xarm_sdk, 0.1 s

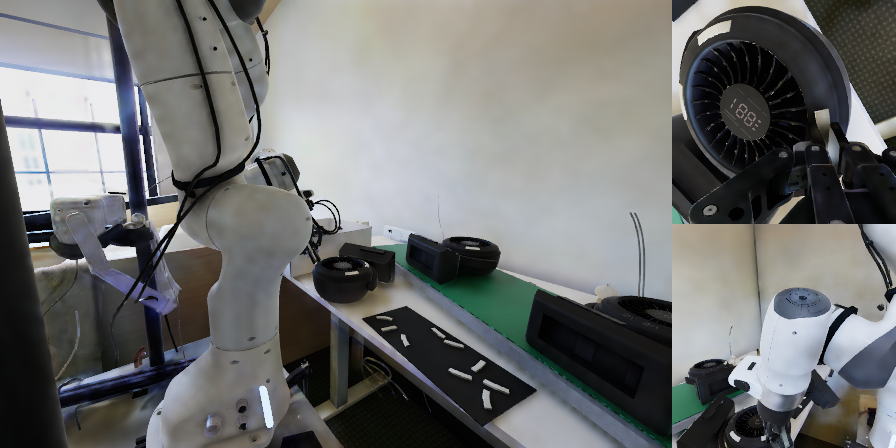R 263 285 115, 38 -22 -90, -79 43 -44, 11. Camera -75 -438 381, 48 85 -20, 87 -49 1
arm.set_servo_cartesian([262.7, 284.6, 115.0, -153.8, -0.4, -119.0])
arm.set_gripper_position(105)

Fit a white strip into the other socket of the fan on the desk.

arm.set_servo_cartesian([264.3, 282.0, 109.2, -153.6, -0.3, -119.4])
arm.set_gripper_position(3)
